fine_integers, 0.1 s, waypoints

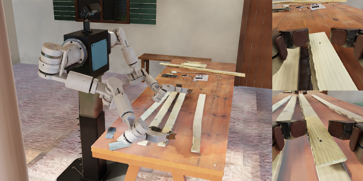R 570 -107 30, 22 92 -34, 97 -24 -3, 21. L 528 670 32, 15 93 -35, 99 -17 -3, 20. Camera 945 -1676 888, -32 88 -34, 94 34 0
57034,-10717,2986,-16708,-12823,-11490,2053,52815,67012,3164,-16165,-13358,-10941,1997

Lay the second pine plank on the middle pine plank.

56934,-10774,2846,-16689,-12796,-11490,983,52559,66950,2746,-16102,-13502,-10785,944
